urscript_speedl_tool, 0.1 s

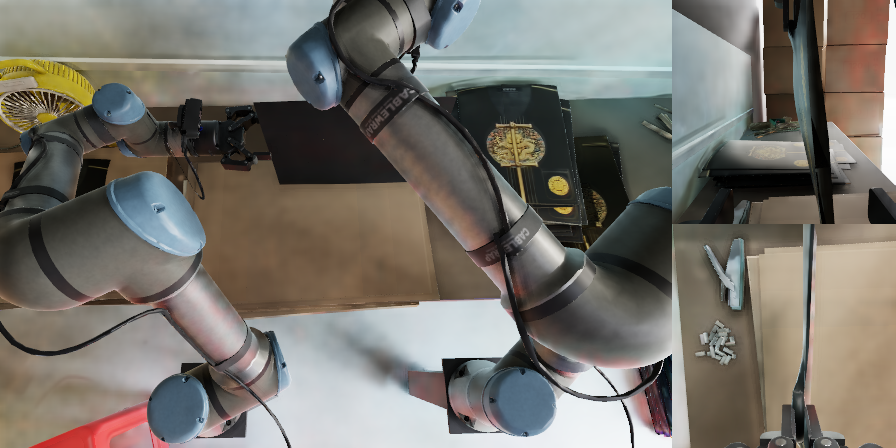R 27 599 474, 0 100 0, 2 0 -100, 9. L -145 751 471, 100 0 2, 2 0 -100, 87. Camera 1002, -1 94 34, 100 1 0

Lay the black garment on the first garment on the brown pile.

speedl(in_tool([0.000, 0.000, 0.000, 0.00, 0.00, 0.00]), a=5) # right
rq_move(255) # right
speedl(in_tool([-0.033, -0.005, 0.000, 0.00, 0.00, 0.00]), a=5) # left
rq_move(0) # left
